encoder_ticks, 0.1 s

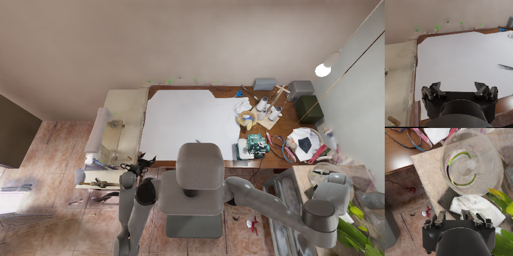R joints -31 -55 -52 96 88 -40 -26, 24 -772 307, -2 -29 -96, -35 -90 27, 40. L joints 116 -70 -72 -137 -25 34 33, 298 326 201, 79 -24 -57, -27 -96 2, 89. Camera -121 -28 1427, 47 3 -88, 2 -100 -2
1701,1425,1452,3142,3046,1590,1747,40,3368,1255,1225,494,1768,2431,2420,89

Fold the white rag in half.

1677,1426,1442,3131,3062,1601,1749,40,3368,1255,1225,494,1768,2431,2420,89
